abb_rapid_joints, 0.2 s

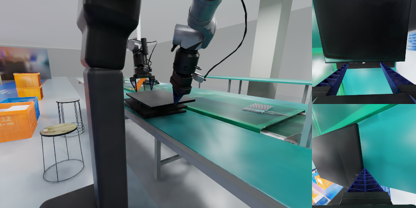R joints -18 -78 51 -130 -58 42 -26, 217 -185 79, 18 40 -90, -13 -90 -42, 0. L joints -43 72 -65 -129 60 62 113, 238 175 91, 2 -25 -97, -100 6 -4, 102. Camera -213 -724 232, 50 83 -23, 86 -52 0
T_ROB_R: MoveAbsJ [-17.7,-78.0,50.8,-129.6,-58.3,42.4,-26.1], vmax, fine, tool0;
T_ROB_R: g_MoveTo 0.0;
T_ROB_L: MoveAbsJ [-43.2,72.0,-65.1,-129.4,59.5,61.9,112.7], vmax, fine, tool0;
T_ROB_L: g_MoveTo 102.0;

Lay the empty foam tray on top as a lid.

T_ROB_R: MoveAbsJ [-18.7,-70.9,50.1,-131.8,-52.8,48.7,-21.2], vmax, fine, tool0;
T_ROB_L: MoveAbsJ [-41.6,76.4,-64.7,-129.8,61.4,58.7,115.9], vmax, fine, tool0;
T_ROB_L: g_MoveTo 103.0;
